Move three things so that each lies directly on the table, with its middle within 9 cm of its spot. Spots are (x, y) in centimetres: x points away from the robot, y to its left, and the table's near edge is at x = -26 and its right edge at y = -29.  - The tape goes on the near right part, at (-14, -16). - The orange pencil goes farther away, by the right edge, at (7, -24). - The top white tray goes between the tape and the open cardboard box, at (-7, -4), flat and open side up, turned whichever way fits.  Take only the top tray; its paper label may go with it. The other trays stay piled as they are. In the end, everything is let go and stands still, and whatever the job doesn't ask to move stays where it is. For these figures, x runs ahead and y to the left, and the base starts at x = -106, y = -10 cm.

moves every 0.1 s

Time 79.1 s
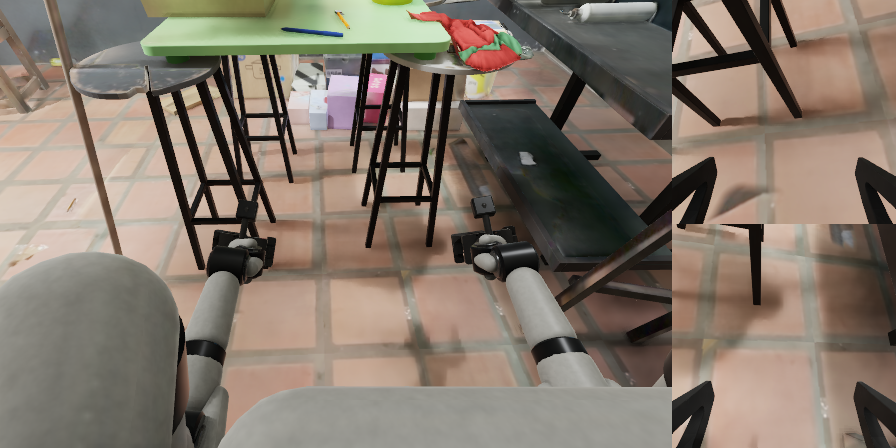C547 R586653385513564576598479501089e575602267 L445655384488565575598521498089e456602265

R500493500e500493500 L500493500e500493500
R500486500e500486500 L497485500e499486500
R501480500e500480500 L497479500e499480500
R500478500e500478500 L498477500e499478500
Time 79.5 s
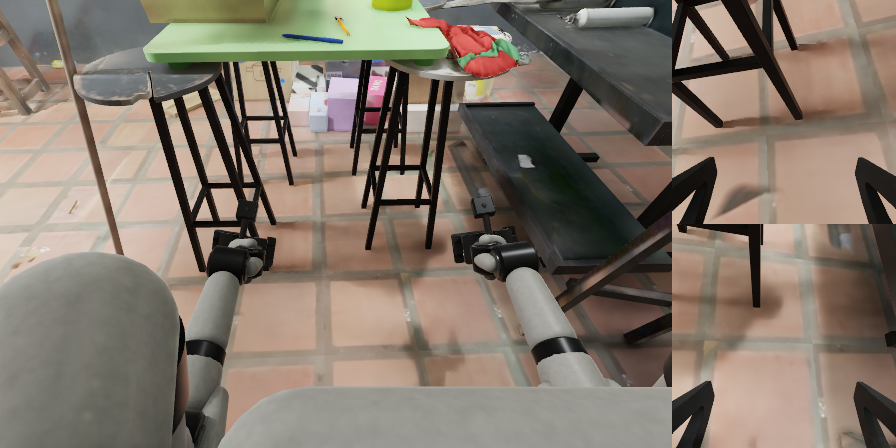C547 R586653385513564576598479501089e575602267 L445655384488565575598521498089e456602265

R501478500e500478500 L498477500e499478500
R501478500e500478500 L498477500e499478500
R501477500e500478500 L498477500e499478500
R501478500e500478500 L498477500e499478500
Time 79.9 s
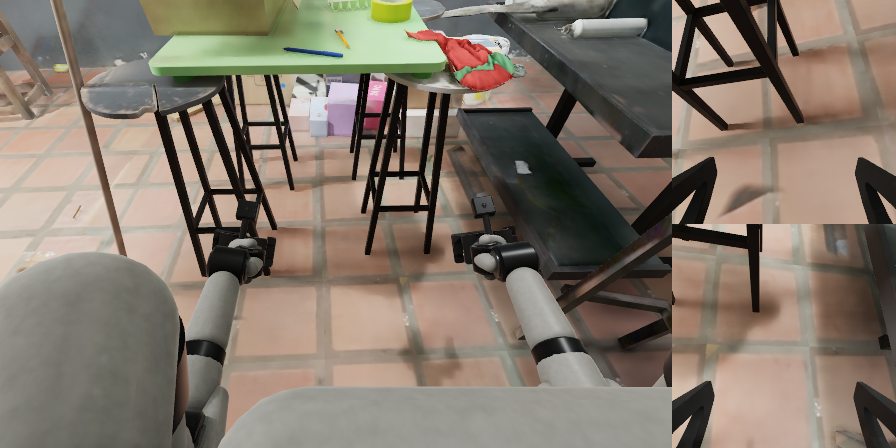C547 R586653385513564576598479501089e575602267 L445655384488565575598521498089e456602265

R501478500e500478500 L498477500e499478500
R500478500e500478500 L498477500e499478500
R500478500e500477500 L499477500e500477500
R501478500e500477500 L499477500e500477500
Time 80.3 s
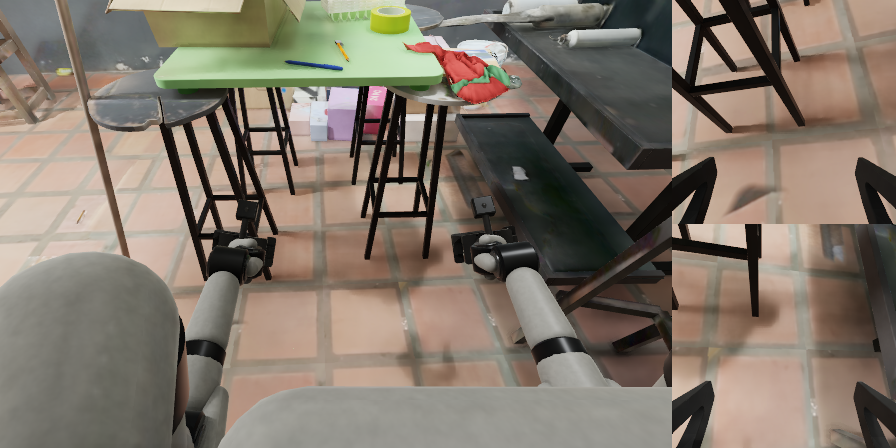C547 R586653385513564576598479501089e575602267 L445655384488565575598521498089e456602265

R501477500e501477500 L499477500e500478500
R501478499e501478500 L500478500e500478500
R501478500e500478500 L500478500e500478500
R500478500e500478500 L499478500e500478500
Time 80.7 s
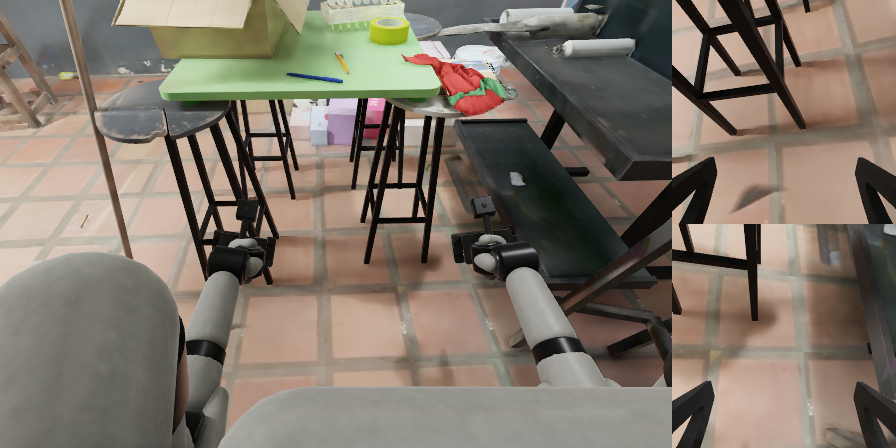C547 R586653385513564576598479501089e575602267 L445655384488565575598521498089e456602265

R500478500e500478500 L499478500e500478500
R500478500e500478500 L500478500e500478500
R500478500e500478500 L499477500e500478500
R500478500e500478500 L499477500e500478500
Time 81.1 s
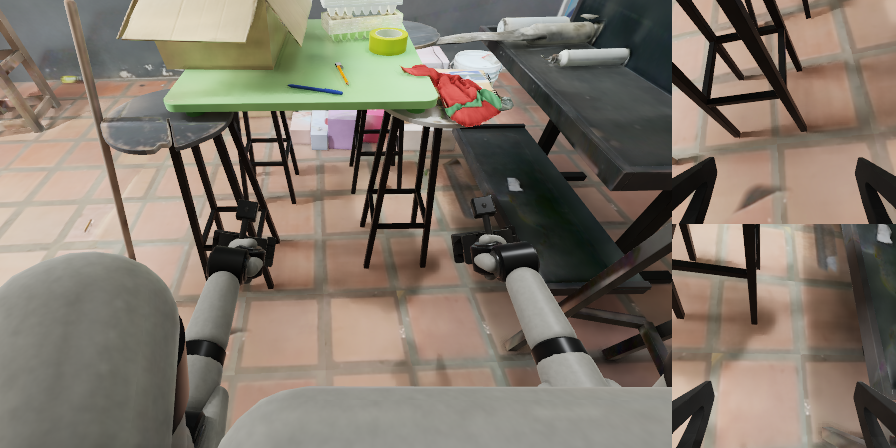C547 R586653385513564576598479501089e575602267 L445655384488565575598521498089e456602265

R500478500e500478500 L500478500e500477500
R500478500e500478500 L500478500e500477500
R501478499e500478500 L499477500e500477500
R501478499e500478500 L499477500e500478500
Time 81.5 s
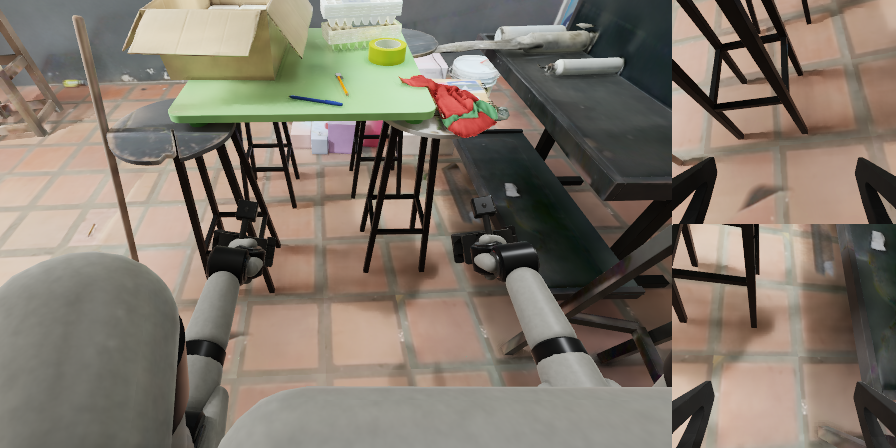C547 R586653385513564576598479501089e575602267 L445655384488565575598521498089e456602265

R501478500e500478500 L499478500e500478500
R500479500e500478500 L499478500e500478500
R500478500e500478500 L499477500e500478500
R501478499e500478500 L500477500e500478500
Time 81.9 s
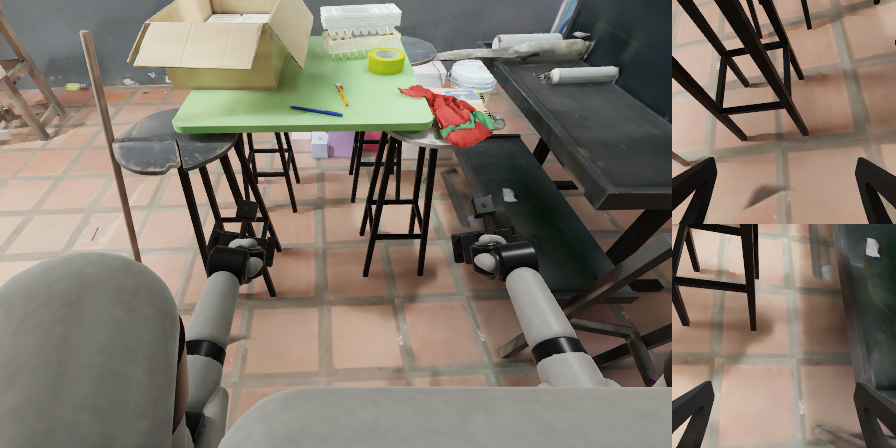C547 R586653385513564576598479501089e575602267 L445655384488565575598521498089e456602265

R501478499e500478500 L499477500e499478500
R500478500e500478500 L499477500e499478500
R500478500e500478500 L499478500e500478500
R501478500e500478500 L500477501e500478500
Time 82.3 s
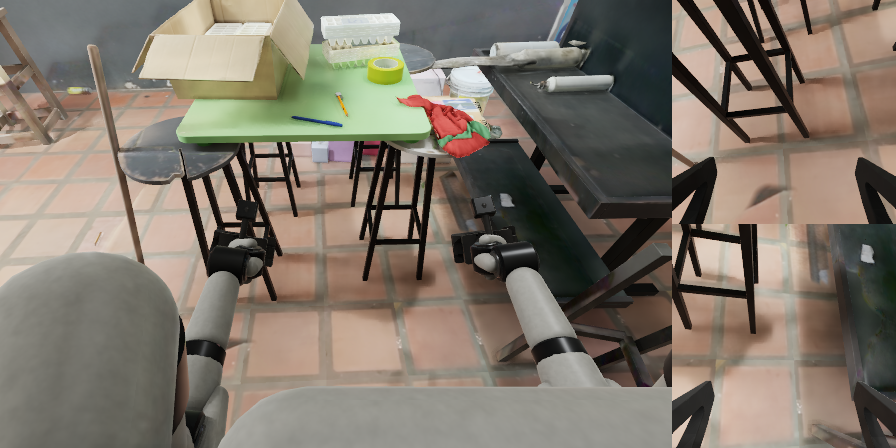C547 R586653385513564576598479501089e575602267 L445655384488565575598521498089e456602265

R501478500e500477500 L500477500e500477500
R500478500e500477500 L500478500e500478500
R500477500e500478500 L499478500e500478500
R501478499e500478500 L499478500e500478500
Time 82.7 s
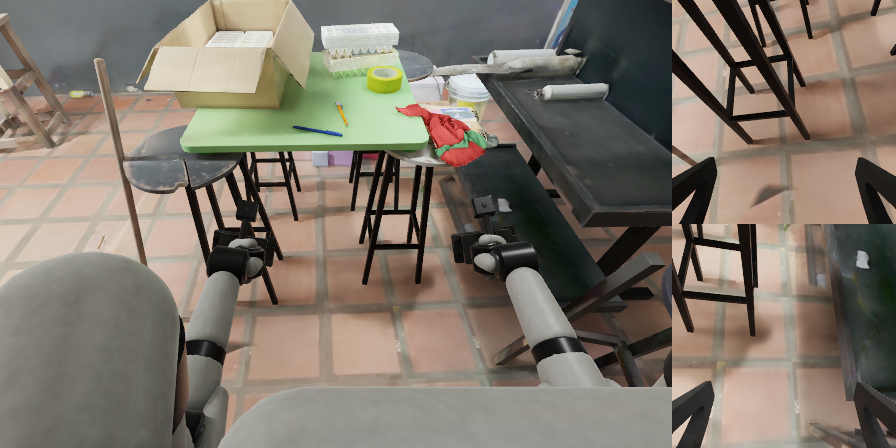C547 R586653385513564576598479501089e575602267 L445655384488565575598521498089e456602265

R501478500e500478500 L499478500e500478500
R501478500e500478500 L500477500e500478500
R500478500e500478500 L500477500e500478500
R500478500e500478500 L499478500e500478500
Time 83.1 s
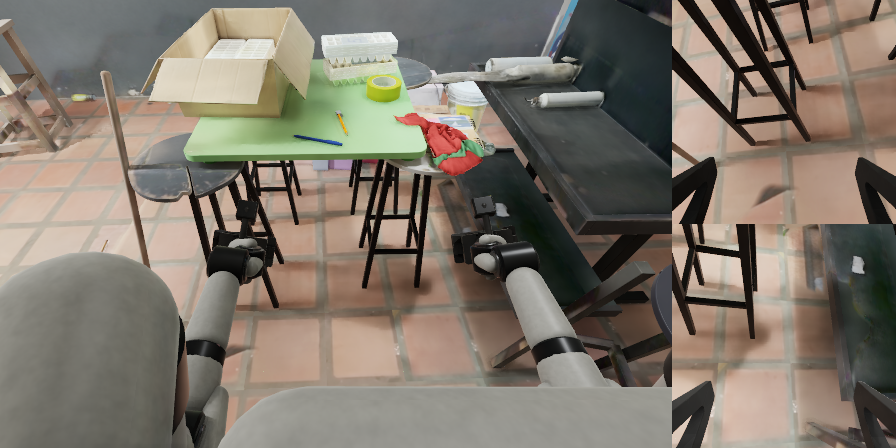C547 R586653385513564576598479501089e575602267 L445655384488565575598521498089e456602265

R501478500e500478500 L499478500e500478500
R501478500e500478500 L499478500e499478500
R500478500e500478500 L499478500e499477500
R500477500e500477500 L499477500e500477500
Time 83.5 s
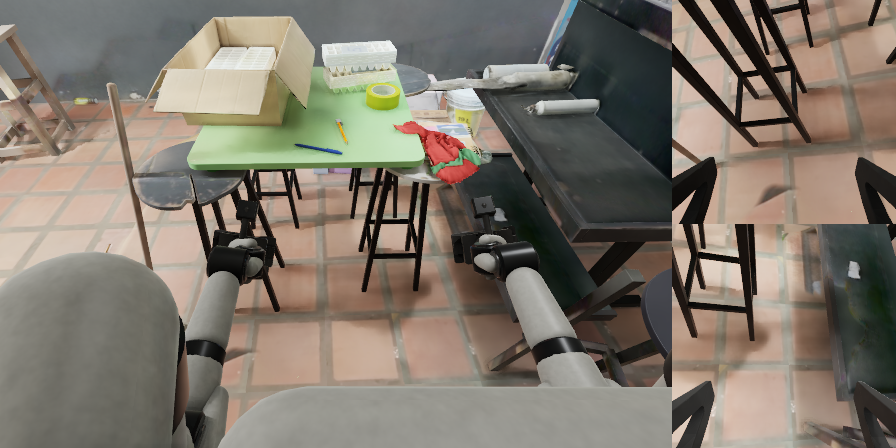C547 R586653385513564576598479501089e575602267 L445655384488565575598521498089e456602265

R500477500e500477500 L500477500e500478500
R501477500e500478500 L500477500e500478500
R501478500e500478500 L499478500e500478500
R500484500e500484500 L499484500e500484500
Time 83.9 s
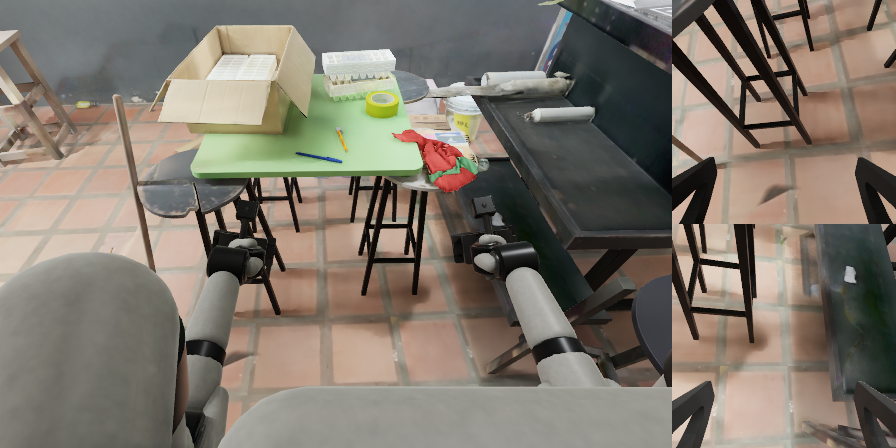C547 R586653385513564576598479501089e575603267 L445655384488565575598521498089e456602265

R500491500e500491500 L500491500e500491500
R501497500e500496500 L500496500e500496500
R501498500e500498500 L500498500e500498500
Re500498500 Le500498500
Re500498500 Le500498500
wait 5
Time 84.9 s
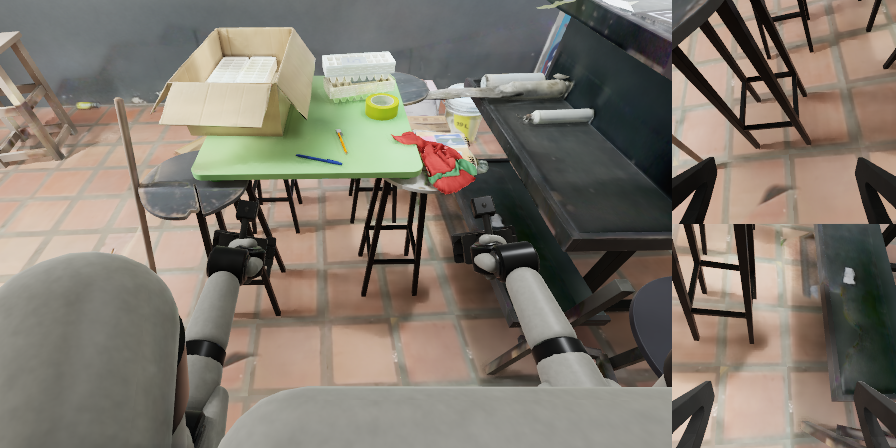C547 R586653385513564576598479501089e575602267 L445655384488565575598521498089e456602265

R499496500 L502496499498503501465
R499492499 L505493498497505501465
R498487499 L511484497494511502478
R498486497 L517478496492515503500
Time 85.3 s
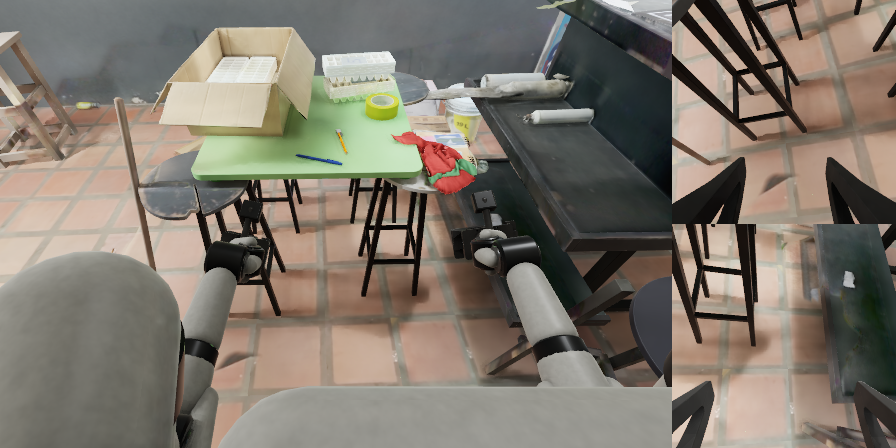C547 R585649385513563576598479501089e575602267 L449654381494571570597522486052e451600265

R498483496 L518470496490520505500
R498480496e496502495 L519467496489522506500
R498475496e496502496 L519465495488523506500
R498473495 L519464496488523506500
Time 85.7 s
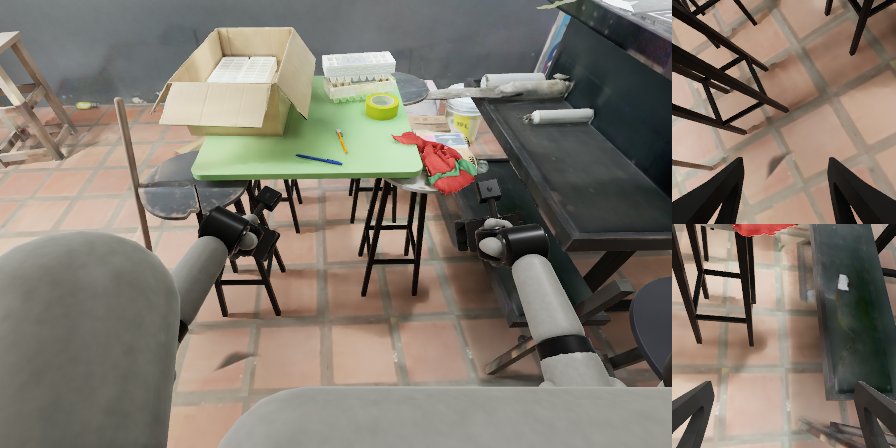C547 R585641384514564576598478501089e575603265 L457645378507581558588522458053e440592269

R495470496 L519464496489523506500
R496470496 L518464496489523506500
R495470497 L518464495488523506500
R497469497 L517463496488522506500
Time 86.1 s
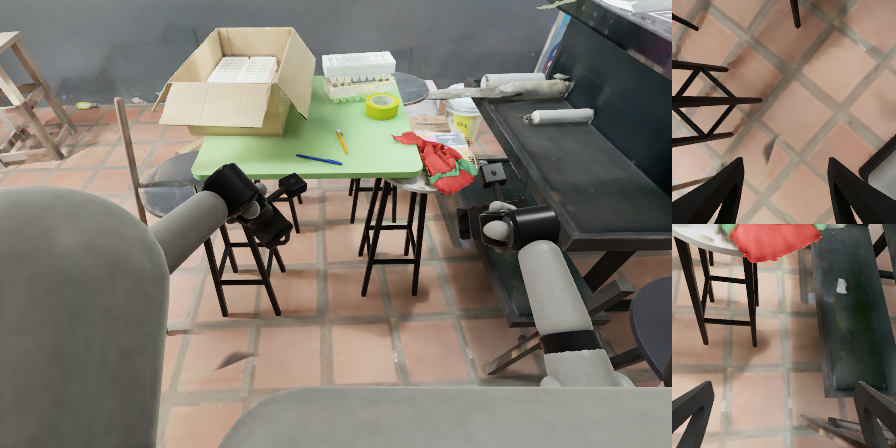C547 R582629382513564576598479501089e576603265 L470633373521592533563513424053e430571280

R497469499 L513464499489521507500
R498471500 L510468498489521508500
R499477499 L510471499490519507500
R500480499e497498504 L510471501492517505500
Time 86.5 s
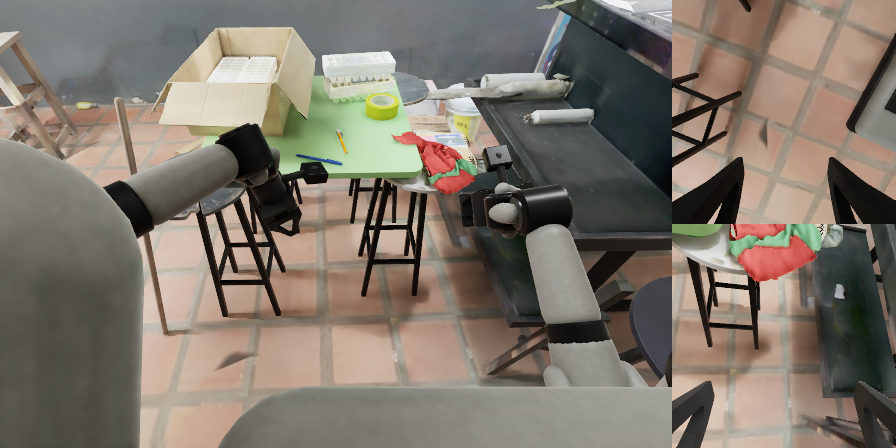C547 R580619381513564576598479501089e576602267 L476622369519598511538503407053e430554288

R500485499e497499503 L506479503495511504500
R501488500 L506486502496508503500
R499493501 L500495502498504502500
R499496502 L497498504
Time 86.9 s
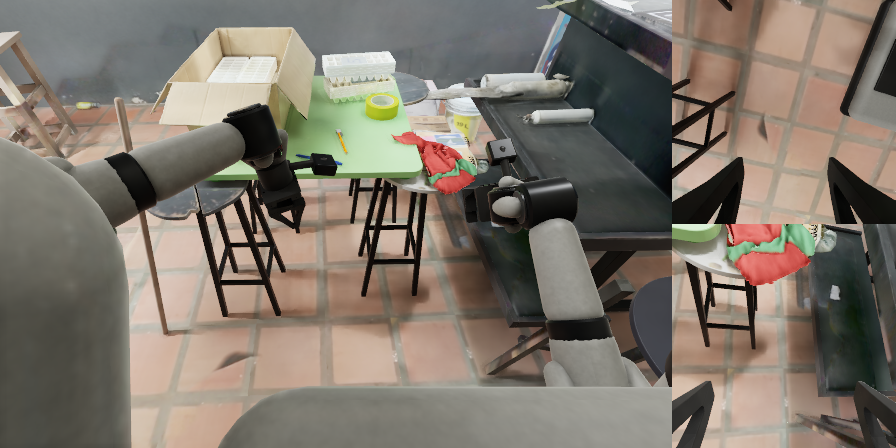C547 R581616381514564576598478501089e576602267 L479618368518598504528499404053e432548291

R500498501 L496500504
R500498501 L496500504
R500498501 L496500503
R500498501 L496500503
R500498501 L498499502
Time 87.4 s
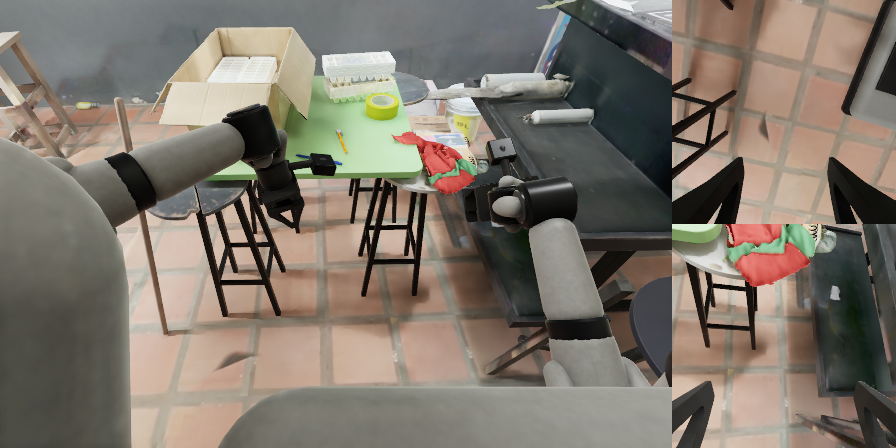C547 R581616381514564576598478501089e576602268 L478618369517598504528499404053e432548292

L498499502
hold
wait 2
B505502497
B509503494
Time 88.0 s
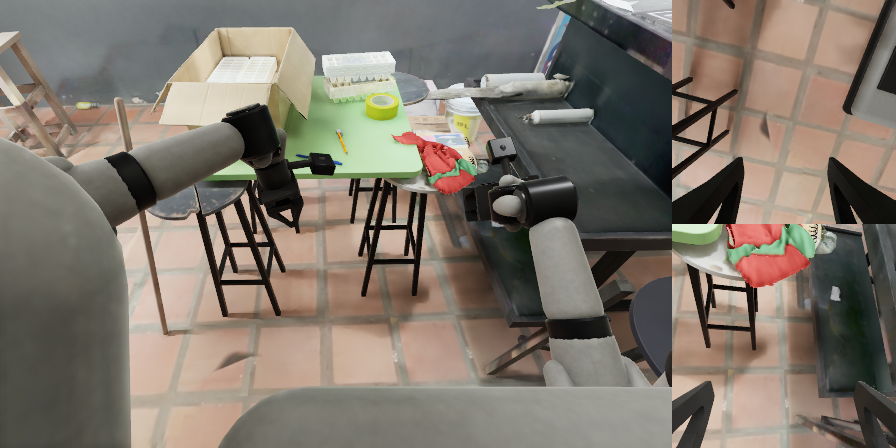C547 R581615381513564576598478501089e576602268 L478618369517598505528500404053e432548292

B514505492
B517507491
B518508491
B518508491
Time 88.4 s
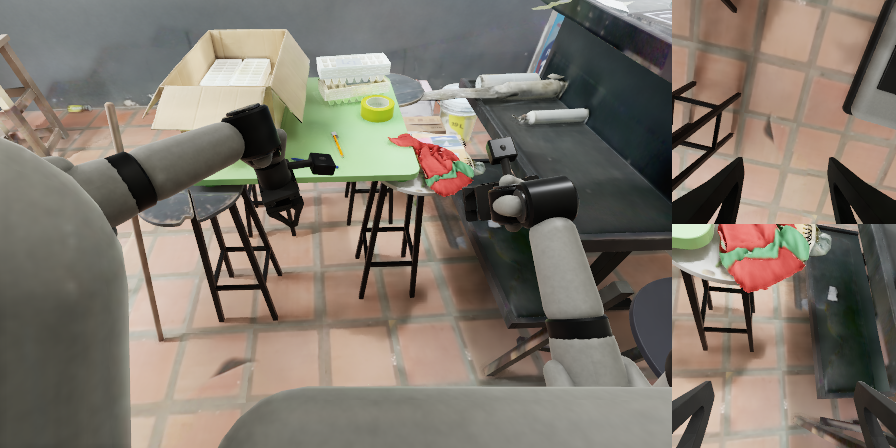C547 R581615381513564576598478501089e576602268 L478618369517598505528500404053e432548292

B518508491
B518508491
B518508491
B518508491
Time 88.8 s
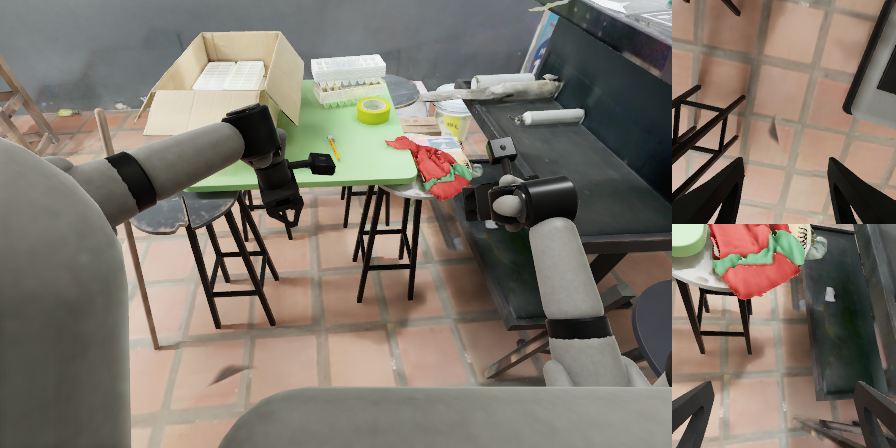C547 R581615381513564576598478501089e576602268 L478618369517598505528500404053e432548292

B518508491
B517508491
B517508491
B517508491
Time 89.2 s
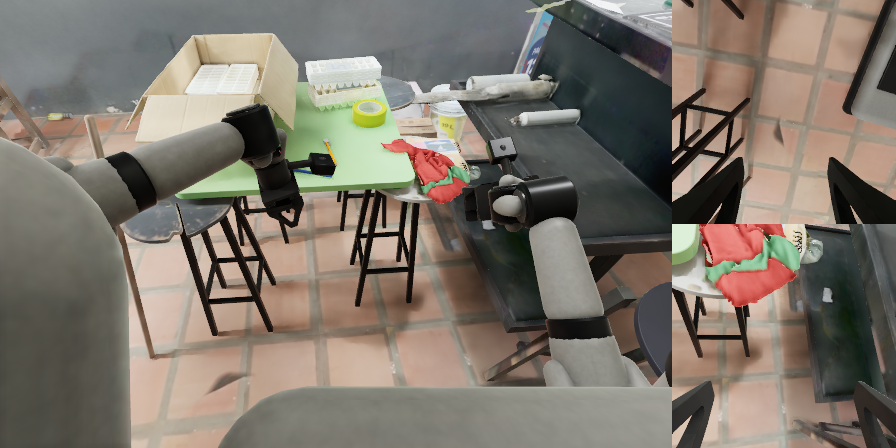C547 R581615381513564576598478501089e576602268 L478618369517598505528500404053e432548292

B518508491
B518508491
B518508491
B518508491
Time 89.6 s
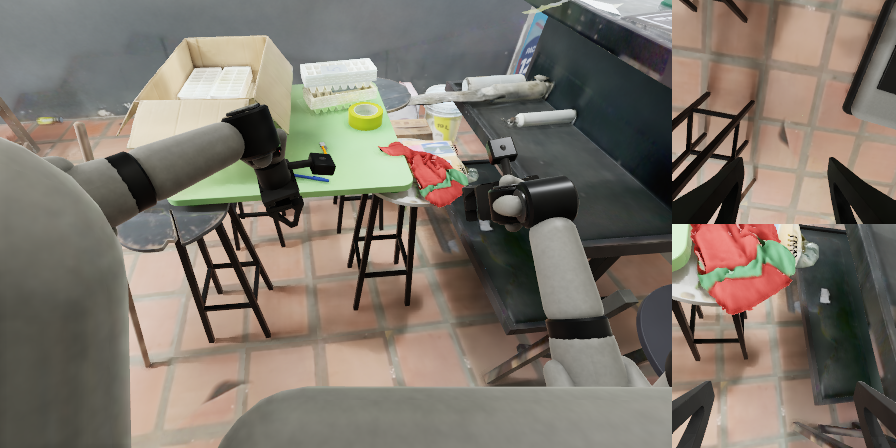C547 R581615381513564576598478501089e576602268 L478618369517598505528500404053e432548292

B518508491
B518508491
B518509491
B518509491
